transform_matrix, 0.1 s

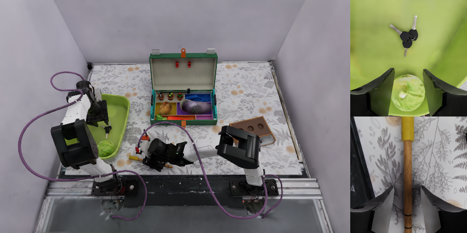R 115 145 20, 15 70 -70, 97 -22 -1, 40. L 282 388 100, 25 4 -97, 21 -98 1, 45. Camera -209 11 972, 51 3 -86, 1 -100 -3
right matrix: 0.162 0.975 0.154 0.115 0.681 -0.223 0.697 0.145 0.714 -0.009 -0.700 0.020; gripper: 0.040
left matrix: 0.945 0.208 0.252 0.282 0.204 -0.978 0.043 0.388 0.255 0.011 -0.967 0.100; gripper: 0.045

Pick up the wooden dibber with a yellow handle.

right matrix: 0.161 0.974 0.160 0.117 0.671 -0.227 0.706 0.149 0.724 -0.006 -0.690 0.023; gripper: 0.038
left matrix: 0.945 0.208 0.250 0.282 0.204 -0.978 0.042 0.388 0.254 0.011 -0.967 0.100
